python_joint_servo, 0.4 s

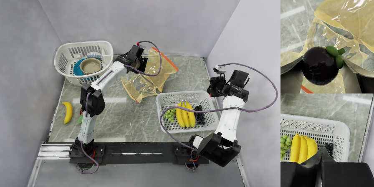R joints -30 66 68 -52 -29 -29, 278 -387 242, 72 15 -67, 19 -98 -1, 0. L joints -35 124 121 -45 -10 -13, 465 8 194, 64 -24 -73, -33 -94 2, 63. Camera -174 12 962, 51 -2 -86, -1 -100 1
right.servo_j([-0.516, 1.158, 1.178, -0.900, -0.503, -0.513])
right.gripper.move(0.000)
left.servo_j([-0.607, 2.165, 2.120, -0.793, -0.174, -0.220])
left.gripper.move(0.063)

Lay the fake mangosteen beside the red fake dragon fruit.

right.servo_j([-0.491, 1.230, 1.200, -0.843, -0.536, -0.527])
left.servo_j([-0.621, 1.910, 1.826, -0.785, -0.188, -0.235])
left.gripper.move(0.023)
